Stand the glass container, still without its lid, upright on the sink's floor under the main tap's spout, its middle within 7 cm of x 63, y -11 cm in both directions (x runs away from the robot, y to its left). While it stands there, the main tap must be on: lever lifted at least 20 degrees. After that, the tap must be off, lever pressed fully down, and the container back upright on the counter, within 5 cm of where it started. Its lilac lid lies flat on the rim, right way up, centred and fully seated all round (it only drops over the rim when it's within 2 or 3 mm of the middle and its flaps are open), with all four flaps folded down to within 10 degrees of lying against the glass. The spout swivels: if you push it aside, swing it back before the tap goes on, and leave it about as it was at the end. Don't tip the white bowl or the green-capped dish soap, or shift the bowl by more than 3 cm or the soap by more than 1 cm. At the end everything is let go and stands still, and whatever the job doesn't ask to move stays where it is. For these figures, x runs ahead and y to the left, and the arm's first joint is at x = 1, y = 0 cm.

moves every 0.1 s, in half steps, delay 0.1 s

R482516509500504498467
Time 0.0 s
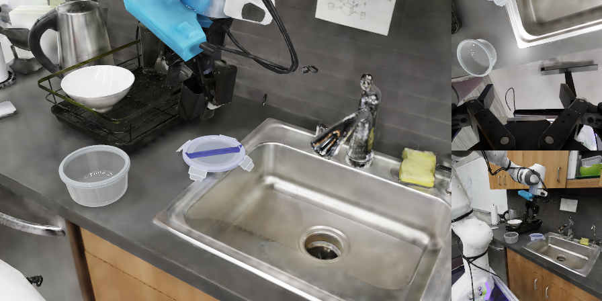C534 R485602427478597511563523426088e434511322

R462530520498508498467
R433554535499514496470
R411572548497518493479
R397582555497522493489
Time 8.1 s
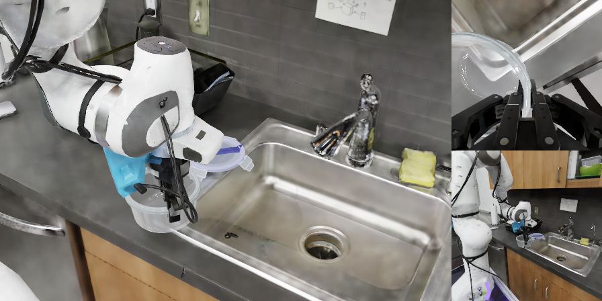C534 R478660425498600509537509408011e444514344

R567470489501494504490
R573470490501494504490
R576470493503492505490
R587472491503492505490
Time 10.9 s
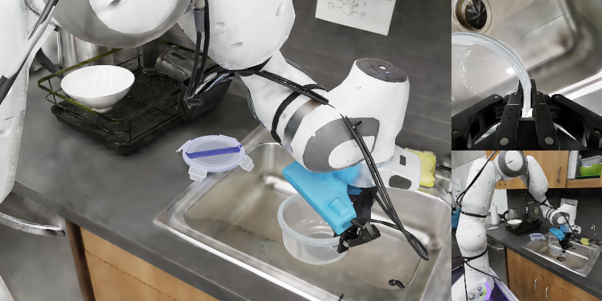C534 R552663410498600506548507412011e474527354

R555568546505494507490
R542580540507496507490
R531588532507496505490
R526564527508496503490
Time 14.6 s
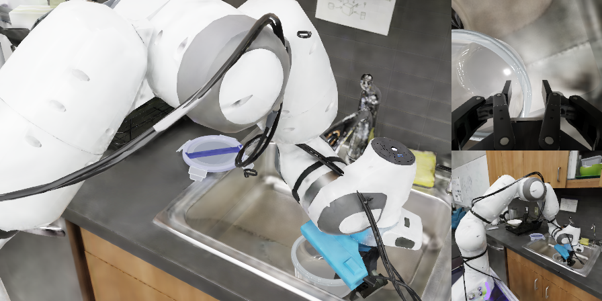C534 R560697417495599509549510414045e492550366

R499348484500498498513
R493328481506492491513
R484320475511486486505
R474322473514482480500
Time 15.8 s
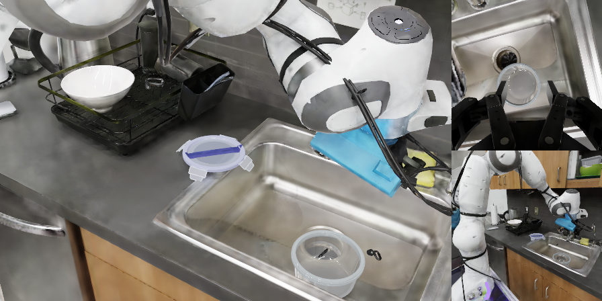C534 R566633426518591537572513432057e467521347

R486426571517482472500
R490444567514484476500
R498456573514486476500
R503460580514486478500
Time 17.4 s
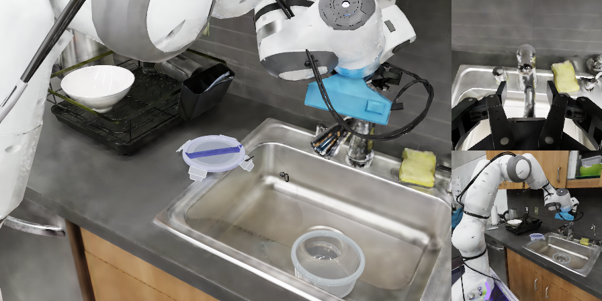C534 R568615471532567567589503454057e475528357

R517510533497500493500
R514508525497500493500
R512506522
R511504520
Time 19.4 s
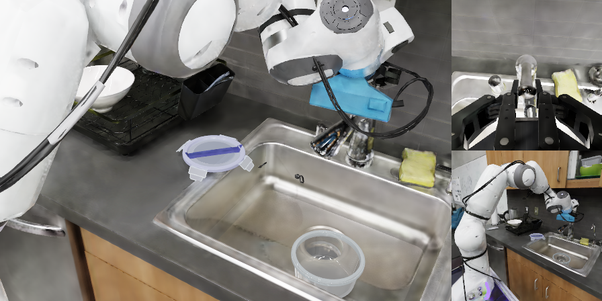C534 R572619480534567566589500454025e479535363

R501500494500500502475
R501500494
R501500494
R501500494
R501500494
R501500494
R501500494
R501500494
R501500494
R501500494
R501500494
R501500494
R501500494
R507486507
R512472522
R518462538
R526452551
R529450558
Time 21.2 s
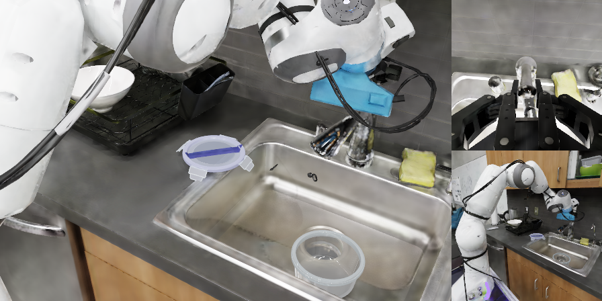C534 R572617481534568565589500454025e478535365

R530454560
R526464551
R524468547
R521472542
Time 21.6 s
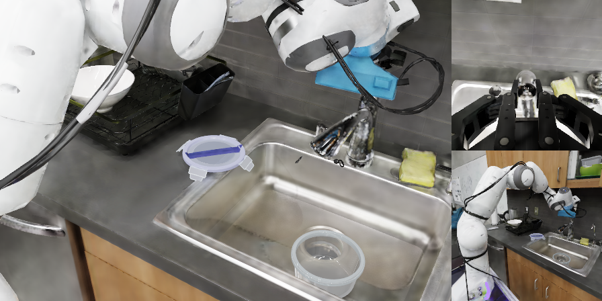C534 R575613487534568565589500453025e477537368

R522474538
R519478532
R519478532
R522474536
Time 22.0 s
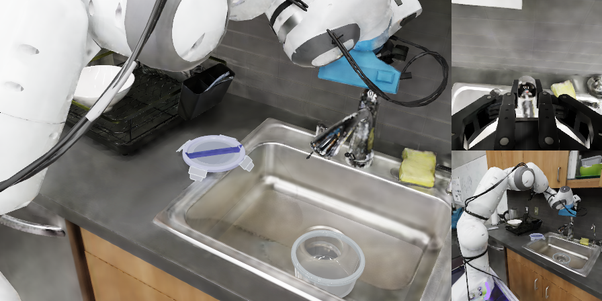C534 R576612488534569564589500454025e477538370

R523472541
R527468545507498497490
R527468545507500497490
R527468545509500495490
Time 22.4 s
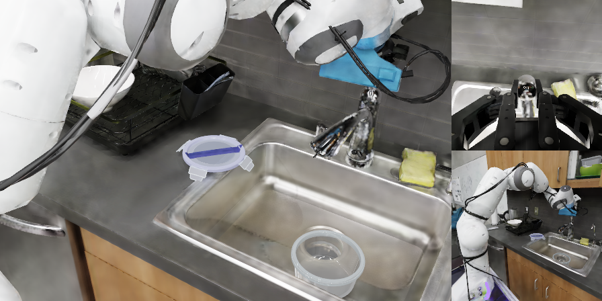C534 R576612488533570563589500454025e477538370

R527468545509500495490
R527468545511500496490
R527468545511500496490
R527468545511500496490
R527468545511500496490
R527468545511500496490
R527468545511500496490
R527468545511500496490
R527468545511500496490
R527468545511500496490
R527468545511500496490
R514484525511500496490
R502498502511500496490
R500500500511500496490
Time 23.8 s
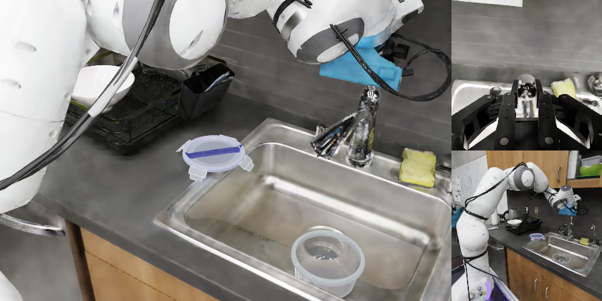C534 R576612488532571563589500454025e477538370

R490514478511500496490
R479528456507498497490
R471544444
R465558433
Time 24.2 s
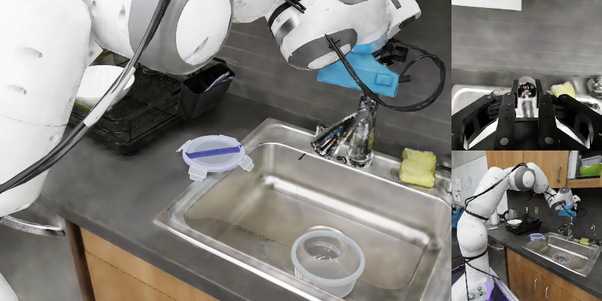C534 R576612488535566566588500453025e478538368

R459566430
R457572432493496503490
R454574435493496505490
R453576441493496505490
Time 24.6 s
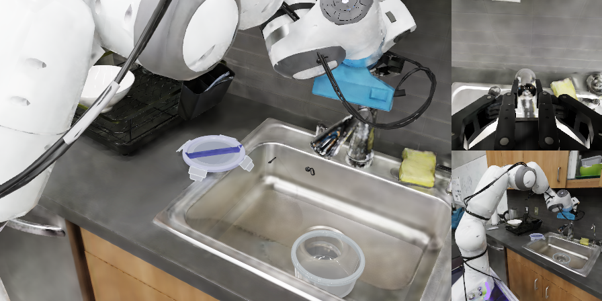C534 R574615484537564567588500453025e479536365

R451576445493494505490
R450574449491494505490
R454564460491492505490
R459552467491492503490
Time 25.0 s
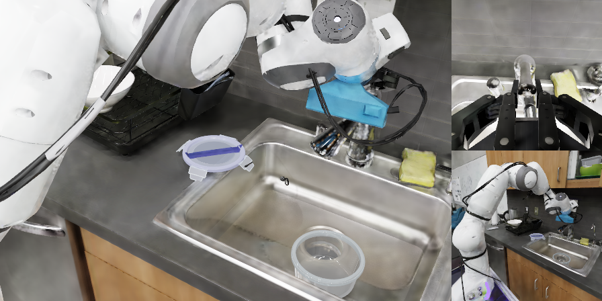C534 R572620479537564567587500452025e481536362

R472532477491492505490
R484512489491492505490
R484512489491492505490
R484512489491492505490
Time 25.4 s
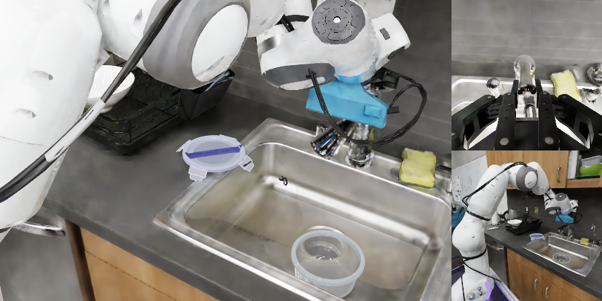C534 R572620479537564567588500452025e481536362

R484512489493494503490
R484512489493492503490
R484512489495492503490
R484512489495492503490
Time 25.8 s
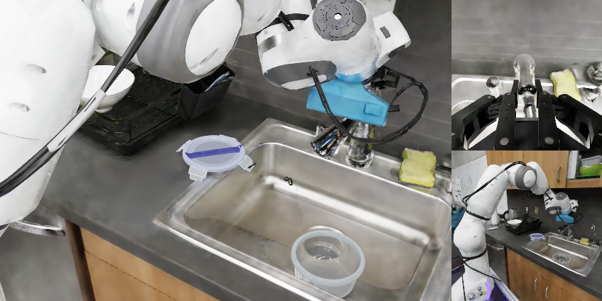C534 R572620479537565566588500452025e480535363

R484512489495494503490
R482512489495494503490
R482510489495494503525
R482510489495494503525
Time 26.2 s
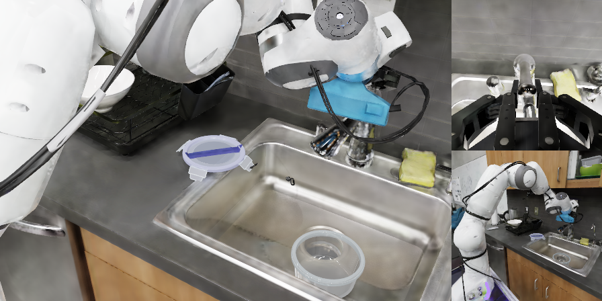C534 R572620479536565566588500452025e480535363

R474488465495494503525
R470460440498496502518
R468448401493504507509
R466448366487510514500
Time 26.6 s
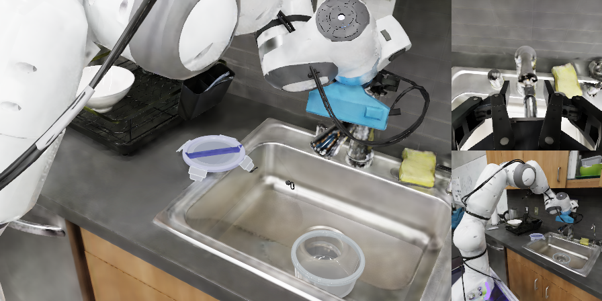C534 R570621475534568565589500454050e478533360

R468474342481518525500
R470498332477524530500
R470518332476526532500
R469530340476526532500
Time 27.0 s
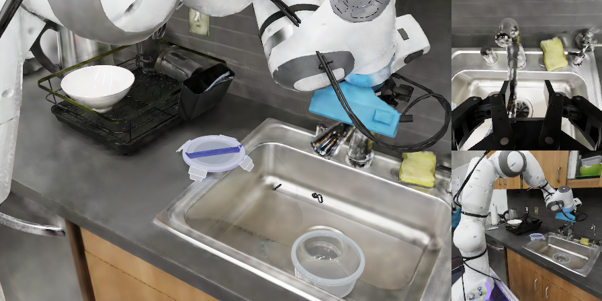C534 R569618454530577556585505447050e469524352

R469542351476526532500
R471548359476528532500
R474562380474528532500
R477574399474528534500
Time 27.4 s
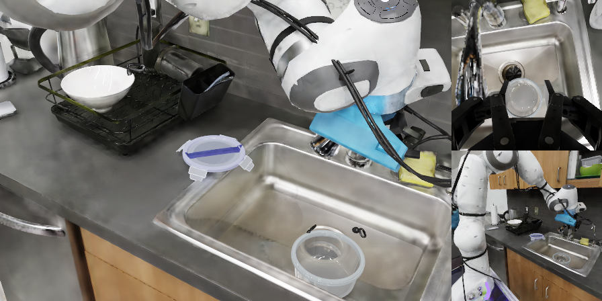C534 R567627429522589540576510436050e464519347

R482592430474530534500
R487606457472530534500
R494628485474528532500
R503644509475526530500
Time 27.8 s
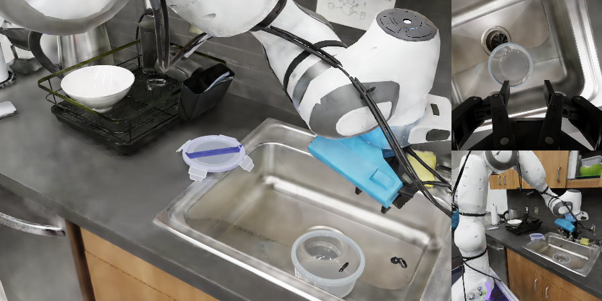C534 R562641413509597523563512423050e467521347

R510648524477524527500
R517648529480520523500
R520638536487514514500
R522630540495508507500
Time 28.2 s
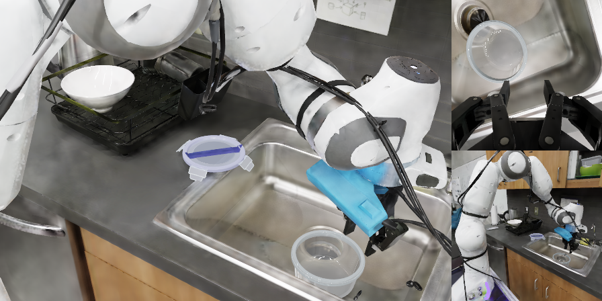C534 R559663410496599510552510415050e477529355

R519616542
R521608544
R521574544505502495500
R520542546507502495500
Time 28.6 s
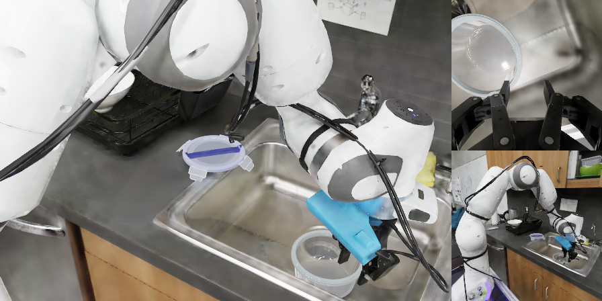C534 R559680410492600505551508414050e485538361

R520514546509502495500
R519500544509504495500
R517496542509504495500
R514498539509504495500
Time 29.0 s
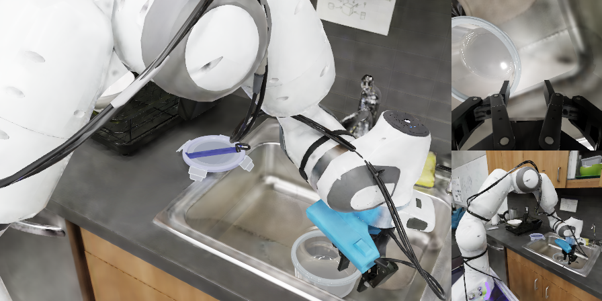C534 R560684411493600505551508414050e487542363

R510500534509502497500
R506504523506502499500
R504506511
R504506503
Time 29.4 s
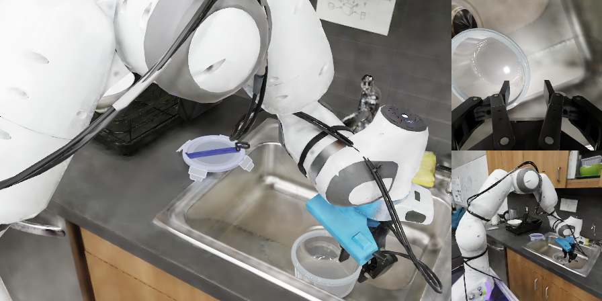C534 R561683416494600508550510414050e487542363

R502504498
R503500496
hold
hold
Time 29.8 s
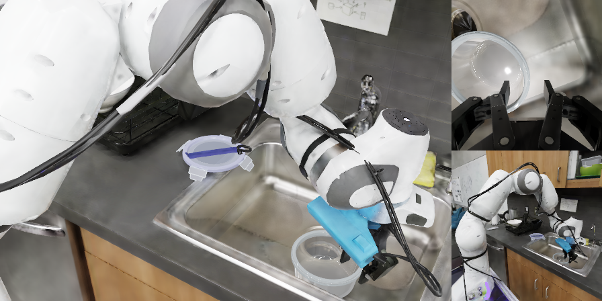C534 R561684416494599509549510414050e488543364

R498496500
R496498499
R496498499
R496498497
R496498497
R498498498
R498498498
R498498498
R498498498
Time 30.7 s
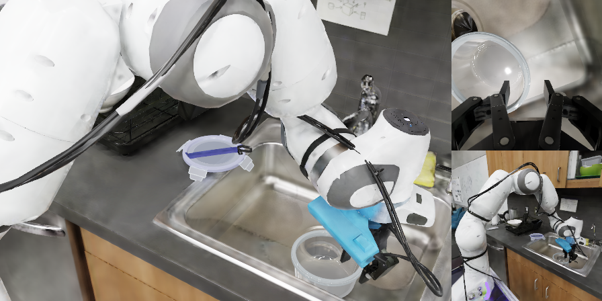C534 R562684416494599509550510414050e488543363

R498498498
R498498498
R496518499
R496534501
R495548503
R497546504
R501546506
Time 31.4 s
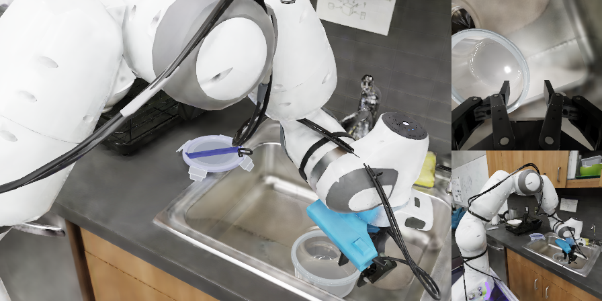C534 R560687415493599508550510414050e489544364

R504540511
R506536511
R508534514
R510532514
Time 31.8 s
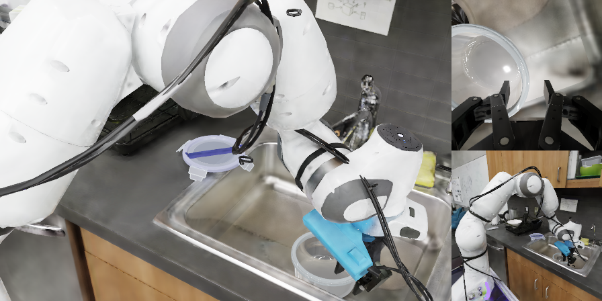C534 R559691415493599508550510414050e490546365

R510532514
R510532514
R510528514
R510522512
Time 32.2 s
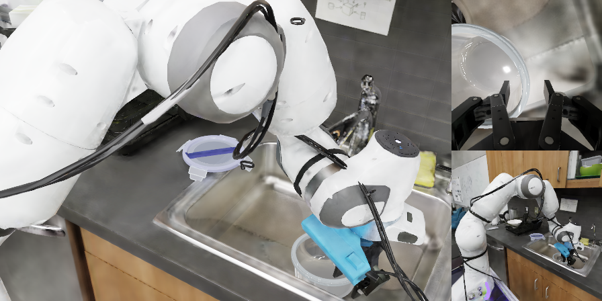C534 R559694415493599508550510414050e491548366

R512518512
R512514512503502496460
R510512512503502496460
R509512510502500498460
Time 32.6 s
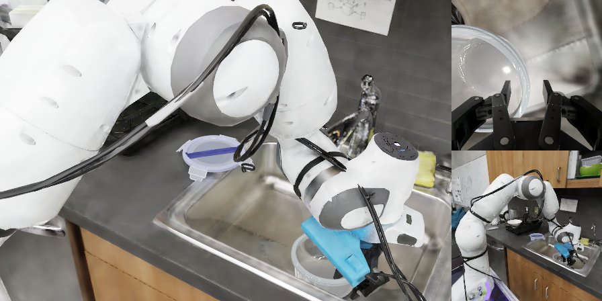C534 R559695416494599508550510414042e491549366

R507512509500500498462
R505508505500500498471
R506504503500500498481
R502500500500500500488
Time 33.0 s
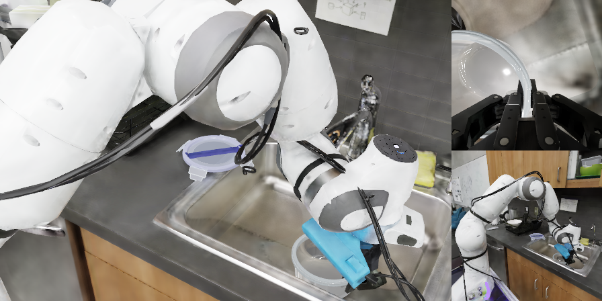C534 R560696417494599509550510414011e492550367

R500498500500500500488
R500498500500500500488
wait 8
R500466500
R500432500
R500384500
R498342498
R491358492
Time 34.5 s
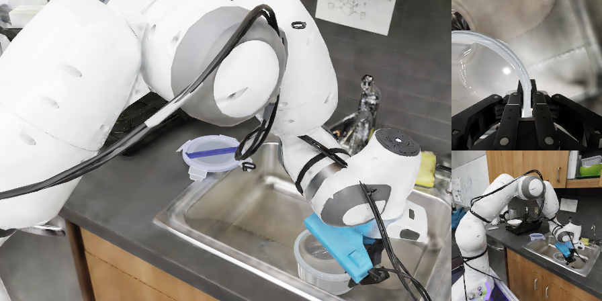C534 R562692418495599510550511414011e491548366

R477348482
R461346469495502503490
R437368453493502503490
R417388439491504503490
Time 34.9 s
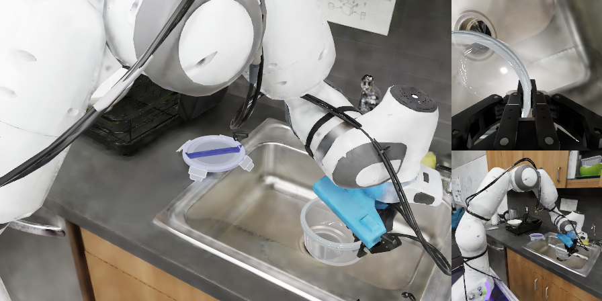C534 R563673419495599512551513415011e484538361

R403408429492504501490
R415434437492504501490
R408448444492504501490
R403456453494506499490
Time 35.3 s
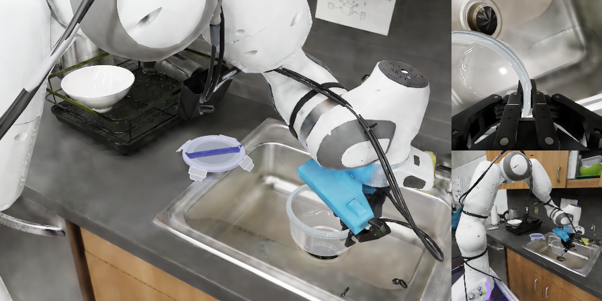C534 R554662414494599512551513415011e476529356

R394460457494506499490
R413462465494506497490
R409464476495506495490
R407464488497506495490
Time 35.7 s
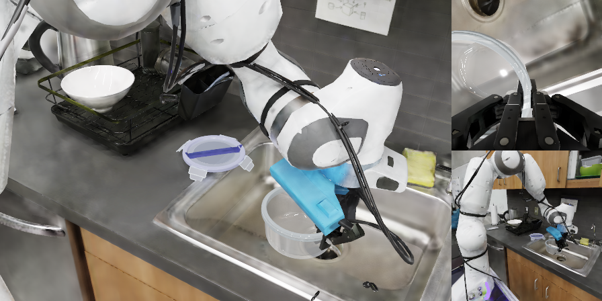C534 R542661410492599510550513414011e469523352

R397468495497506493490
R414470495497506495490
R413470501497506493490
R412470503497506493490
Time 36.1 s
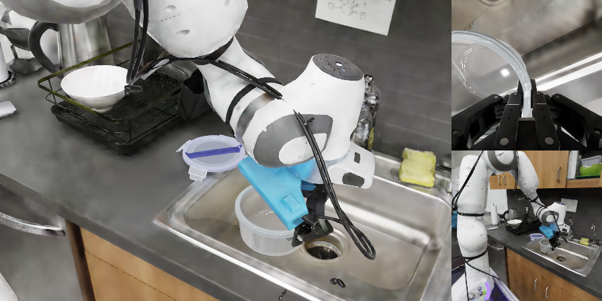C534 R530660411492599510549512414011e463520350

R405472508497506493490
R420472505499504494490
R418472506499504494490
R415472508499506494490
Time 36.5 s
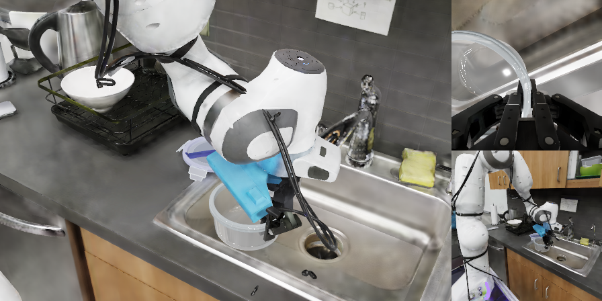C534 R518660415492599509548512413011e458518348

R407474510499506494490
R424474507499506494490
R419474509499506494490
R419474509499506494490
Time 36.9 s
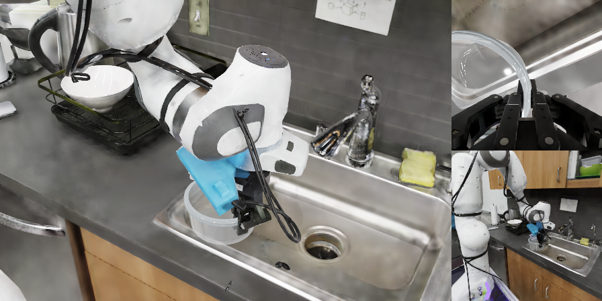C534 R506659418492599509548512413011e453516347

R411474511499506494490
R428474508499504494490
R423474509499504494490
R421474509501506494490
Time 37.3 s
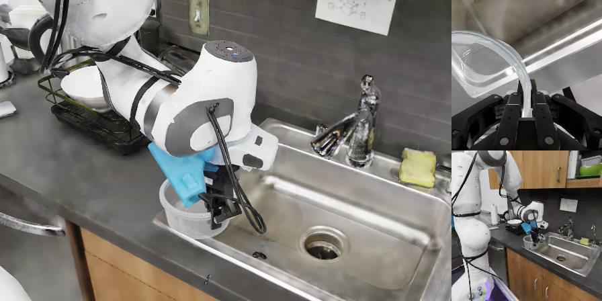C534 R494659421492599509547511412011e449515346

R413476511501506492490
R430476508501506492490
R425476510501506494490
R423476511501506494490
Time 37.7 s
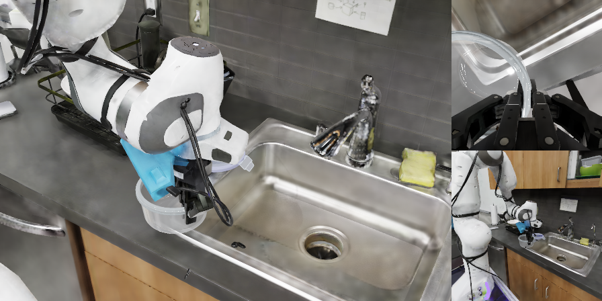C534 R483659425492599509546511412011e446514345

R416476516501506494490
R431476511501506492490
R429478514501506492490
R428480518501506492490
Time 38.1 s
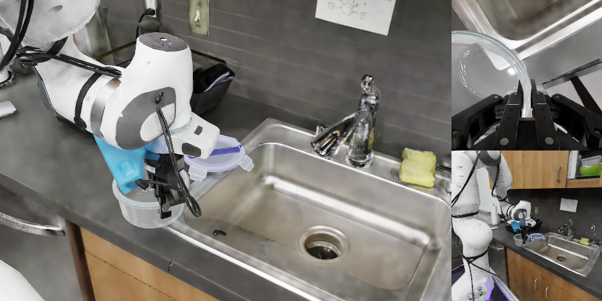C534 R471659428492599508546511412011e443514345

R421482523501506492490
R436482517501504494490
R437486524501504494490
R436490530503504494490
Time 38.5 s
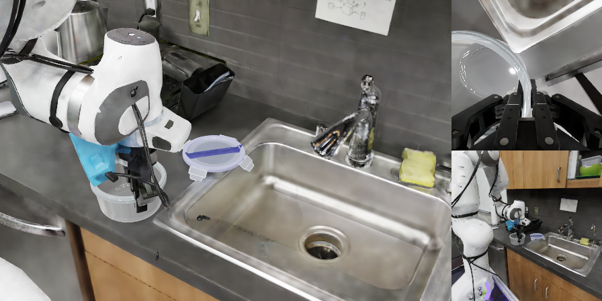C534 R460659432492599508545511411011e441514346

R430494541503506494490
R441494537503506494490
R440498544501506494490
R445500549501506494490
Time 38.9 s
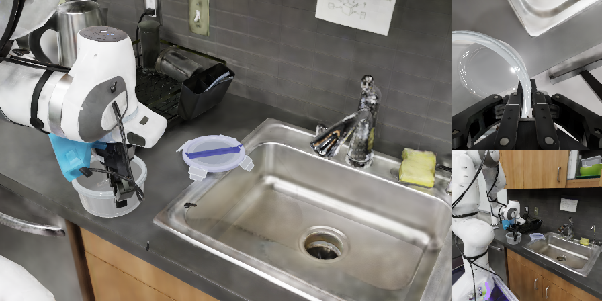C534 R450659435493599508544510411011e440514348

R446502552501506496490
R451502550503504496490
R465498539
R474502532503504496490
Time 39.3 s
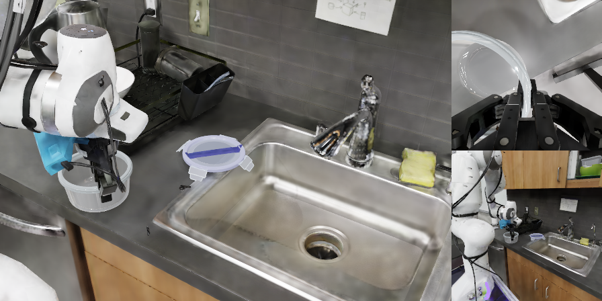C534 R442661441494599508544510411011e440516352

R481506525503504496490
R484506524503504496490
R484506522503504496490
R489500518503504496490
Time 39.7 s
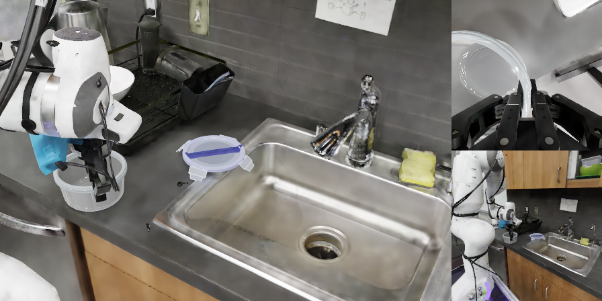C534 R439663443493599508543510410011e441517356

R493500515503504494490
R498502514503504494490
R498504512503504494490
R498508512503502496490
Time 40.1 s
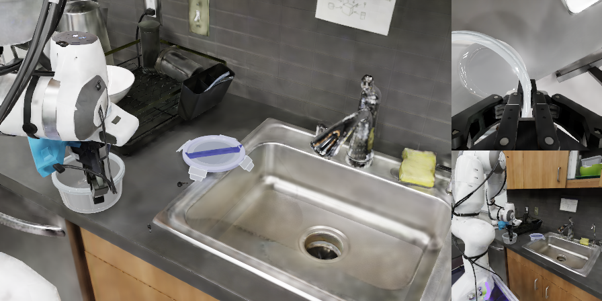C534 R437665444493599508543510410011e442518358

R500502512
R502498511
R503496507
R503496505
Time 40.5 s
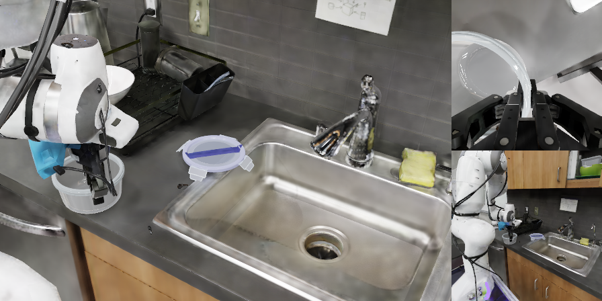C534 R437666445493599508543511410011e443519359

R501496504
R501496504
R502496502
R502496502
